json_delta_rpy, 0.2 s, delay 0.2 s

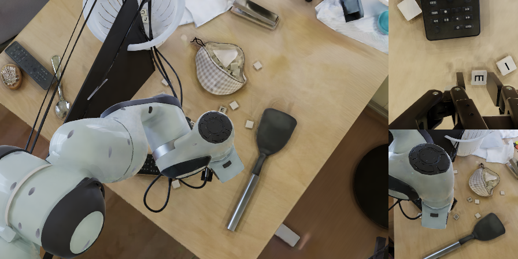R 406 -334 32, 0 1 -100, 98 -18 0, 31. Camera 123 -298 1421, 26 0 -97, 0 -100 0

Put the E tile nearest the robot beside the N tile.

{"arm": {"position": {"x": -0.2, "y": 0.0, "z": -2.3}}}
